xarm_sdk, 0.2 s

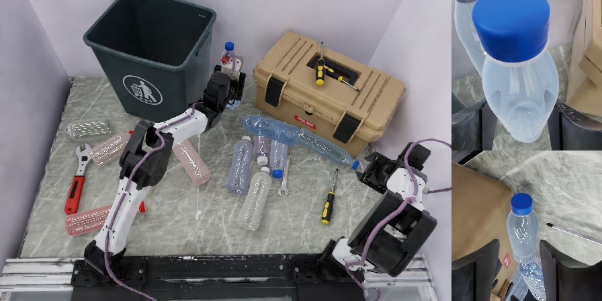R 288 -452 92, 51 -15 -85, -70 50 -51, 47. L 600 -50 141, 92 -35 -16, -36 -93 -1, 50. Camera -175 14 957, 52 -3 -85, -2 -100 3
right.set_servo_cartesian([287.8, -452.4, 91.8, -148.9, 8.9, -120.5])
right.set_gripper_position(448)
left.set_servo_cartesian([599.6, -50.0, 140.9, -176.0, -80.6, -24.9])
left.set_gripper_position(483)

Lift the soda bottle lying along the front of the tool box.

right.set_servo_cartesian([286.8, -458.1, 85.4, -149.5, 7.7, -121.7])
right.set_gripper_position(449)
left.set_servo_cartesian([602.7, -49.7, 138.0, -177.8, -80.3, -23.6])
left.set_gripper_position(93)
